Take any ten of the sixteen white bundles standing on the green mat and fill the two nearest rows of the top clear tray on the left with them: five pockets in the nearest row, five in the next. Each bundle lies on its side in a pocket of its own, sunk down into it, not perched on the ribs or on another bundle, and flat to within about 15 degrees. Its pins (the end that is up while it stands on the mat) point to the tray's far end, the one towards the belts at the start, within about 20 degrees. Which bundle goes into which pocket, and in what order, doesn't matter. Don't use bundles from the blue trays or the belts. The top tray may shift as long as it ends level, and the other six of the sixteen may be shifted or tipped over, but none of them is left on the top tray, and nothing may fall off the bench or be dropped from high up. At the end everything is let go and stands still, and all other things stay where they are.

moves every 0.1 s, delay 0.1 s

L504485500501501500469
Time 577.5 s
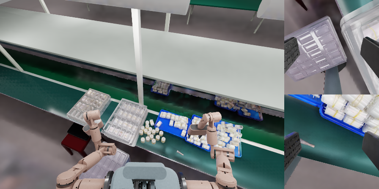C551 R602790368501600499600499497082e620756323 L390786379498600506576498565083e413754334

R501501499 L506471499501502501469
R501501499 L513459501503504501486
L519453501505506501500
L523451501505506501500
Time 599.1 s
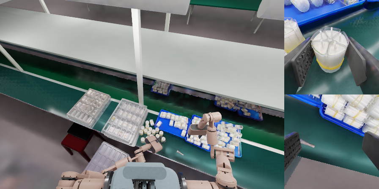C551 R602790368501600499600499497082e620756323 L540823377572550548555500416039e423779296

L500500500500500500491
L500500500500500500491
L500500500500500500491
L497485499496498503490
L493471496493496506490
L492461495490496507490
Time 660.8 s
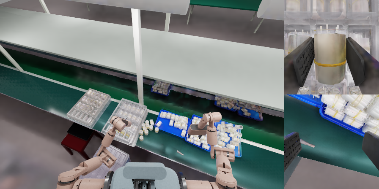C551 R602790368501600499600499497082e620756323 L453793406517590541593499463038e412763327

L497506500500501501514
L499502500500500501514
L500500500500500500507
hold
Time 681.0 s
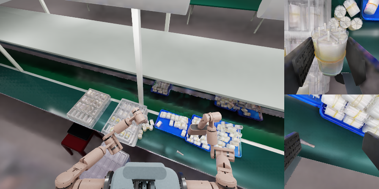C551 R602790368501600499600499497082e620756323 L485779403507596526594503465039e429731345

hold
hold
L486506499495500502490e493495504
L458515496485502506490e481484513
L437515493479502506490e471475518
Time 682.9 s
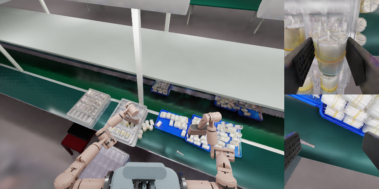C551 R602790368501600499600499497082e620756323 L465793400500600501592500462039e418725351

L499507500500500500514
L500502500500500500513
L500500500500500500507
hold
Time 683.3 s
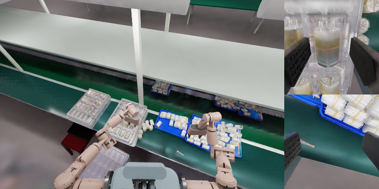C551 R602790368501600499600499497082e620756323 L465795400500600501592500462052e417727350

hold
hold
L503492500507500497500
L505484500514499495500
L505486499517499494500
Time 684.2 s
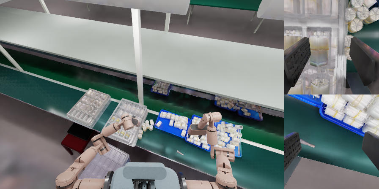C551 R602790368501600499600499497082e620756323 L471785400514592536593500464052e406743344

L519484496518499494500
L522483495518499494500e513530478
L524482495518500494500e519532474
L529481493517499493500
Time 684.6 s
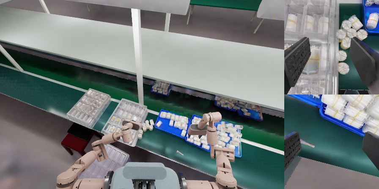C551 R602790368501600499600499497082e620756323 L477779400519580557594501466052e406752339

L531480492517499494500
L519488495510500497500e515516482
L506498497e507508491
hold
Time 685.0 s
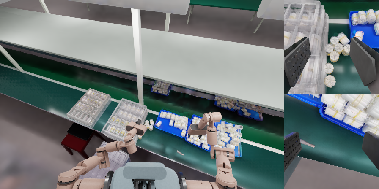C551 R602790368501600499600499497082e620756323 L488772397525567570594500466052e412760331

hold
hold
L501502503501499499500e500502498
L504508510502497497500e502507492
L508519517504494496500e506514484
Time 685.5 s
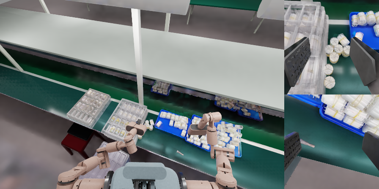C551 R602790368501600499600499497082e620756323 L488774399525565572595499468052e413762328

L511529521506492495500e510519476
L514537521507493496500e512522470
L516545516507496498500e513523465
L520551507507499499500e513522462
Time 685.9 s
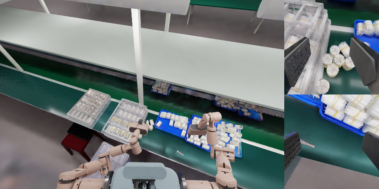C551 R602790368501600499600499497082e620756323 L493787408521556580597496477052e416769318

L524556496506502500500e513520461
L527557486505505502500e512517463
L527552479503507503500e511513468
L524542478501507502500e508509475
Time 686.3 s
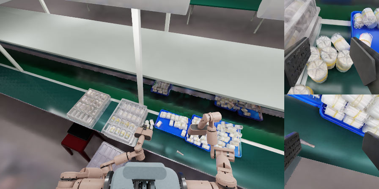C551 R602790368501600499600499497082e620756323 L502806405524550583596499473052e420776306

L515526484500504501500e505505484
L506511493e502502493
L502503498
hold
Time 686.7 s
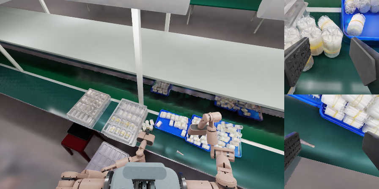C551 R602790368501600499600499497082e620756323 L507816400527550582595500468052e422778300

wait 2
L502504504
L504508508
L504509510
L504508511e510497500
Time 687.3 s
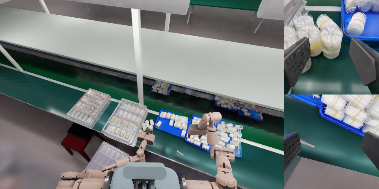C551 R602790368501600499600499497082e620756323 L508819402528550582595500468052e424777301

L504506509e509498497
L504506508
L504508509
L502508509
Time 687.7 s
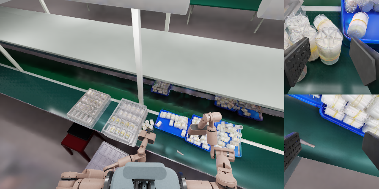C551 R602790368501600499600499497082e620756323 L511821406528550582595500468052e427775302

L503505511
L503503513
L501502508
L501499503500500500478
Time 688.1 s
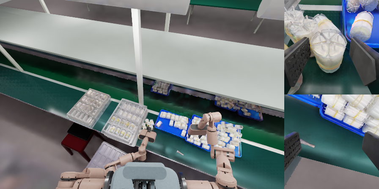C551 R602790368501600499600499497082e620756323 L511823410527550582595501468052e429773305

L500500501500500500478
L500500501500501500490
L500500500500500500490
L500500500500500500490
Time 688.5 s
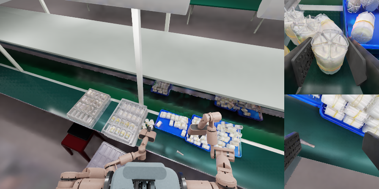C551 R602790368501600499600499497082e620756323 L512823410528550582595500468040e429773305

L498483497498500501490
L495466494495500502490
L492459492488500502490
L488459491483500503490
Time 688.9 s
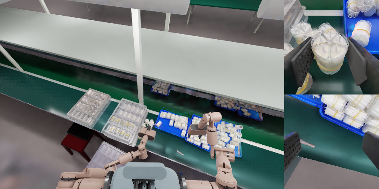C551 R602790368501600499600499497082e620756323 L509813408526558577594503467040e429771308

L487460493482500504490
L486462496482501505490
L483463498483501505490
L481463499483501506490
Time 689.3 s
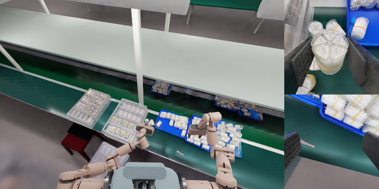C551 R602790368501600499600499497082e620756323 L502799405520578559594501466040e430760322

L477465500483501506490e495450551
L475464502483500506490
L472464502483500506490
L471464501482501506490e495441535
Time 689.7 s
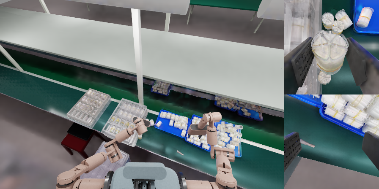C551 R602790368501600499600499497082e620756323 L491786404512593536594501465040e430741339

L468465503483501506490e493437532
L465465505483500506490
L463466505482500506490
L462466504482500506490
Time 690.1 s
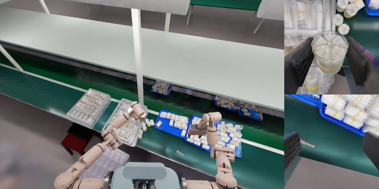C551 R602790368501600499600499497082e620756323 L477774405502600509593501463040e429717349

L478477503491499503490
L493487504
hold
hold
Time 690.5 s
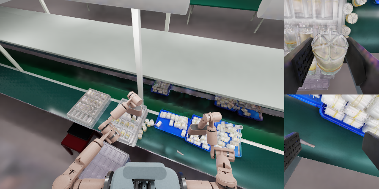C551 R602790368501600499600499497082e620756323 L472768406500600502593501464040e429702352

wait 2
L485505501498501501490e494500502
L447517503493501504490e475506507
L402528501488500507490e452513511
L373533493485498507490e433519512
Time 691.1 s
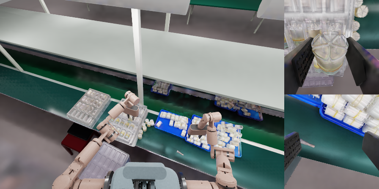C551 R602790368501600499600499497082e620756323 L452774407494600493592502461040e419704354

L369531482483498506490e427520507
L386524477485498504490e437515501
L426514481490498502490e457510499
L468506491496499501490e480505499
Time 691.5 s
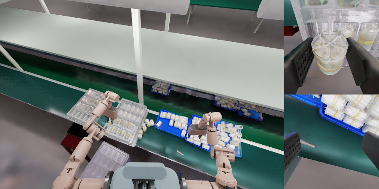C551 R602790368501600499600499497082e620756323 L408784400488595473593500462040e398709357

L493501498
hold
hold
hold
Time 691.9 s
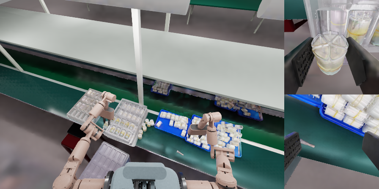C551 R602790368501600499600499497082e620756323 L406784400488595473592500462040e395710356

L500506501
L499512502
L499515502
L499512501500501500490
L500512501
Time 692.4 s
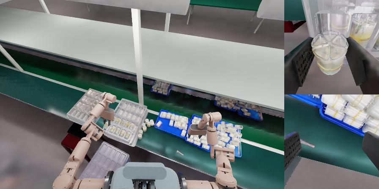C551 R602790368501600499600499497082e620756323 L406789400489595472592500462040e396711356

L500514500
L500515500
L500512500
L500506500500500500514
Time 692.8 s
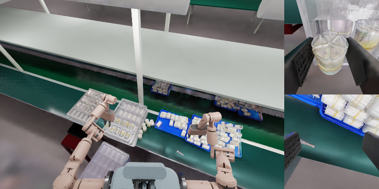C551 R602790368501600499600499497082e620756323 L406794401488595472592500462040e397712356

L500502500500500500513
L500500500500500500506
hold
hold
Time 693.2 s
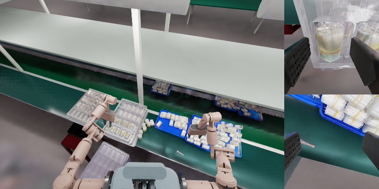C551 R602790368501600499600499497082e620756323 L406795401489595472592500462052e398713356

hold
L500485500
L500470500
L498458496500500500530
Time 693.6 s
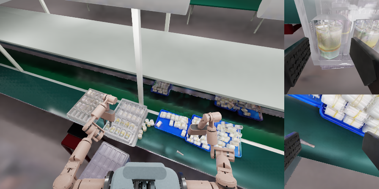C551 R602790368501600499600499497082e620756323 L407789400488595473592500461052e396712356

L496453491500500500530
L493452487500500500511e483501498
L492452485e486501498
L496472492
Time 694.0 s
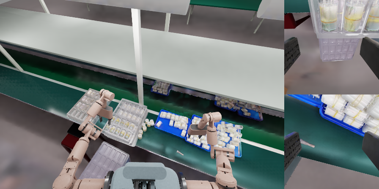C551 R602790368501600499600499497082e620756323 L404770395488595472592501461081e391710356

L499492498
hold
hold
hold
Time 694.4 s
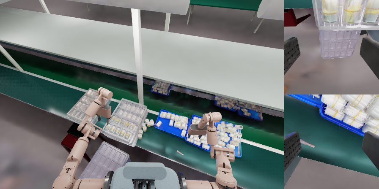C551 R602790368501600499600499497082e620756323 L404767395488595472592500461081e390709356

hold
hold
hold
hold
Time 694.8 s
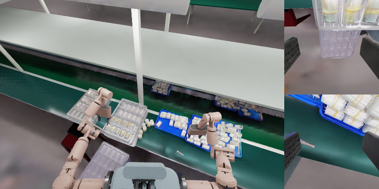C551 R602790368501600499600499497082e620756323 L404767395488595472592500461081e390709356

hold
hold
hold
hold
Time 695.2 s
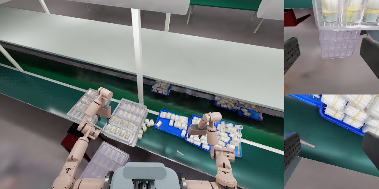C551 R602790368501600499600499497082e620756323 L404767395488595472592500461081e390709356

hold
hold
hold
hold
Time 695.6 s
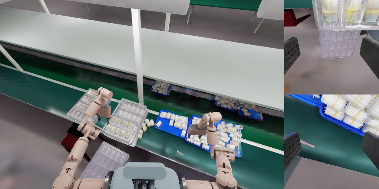C551 R602790368501600499600499497082e620756323 L404767395488595472592500461081e390709356

done
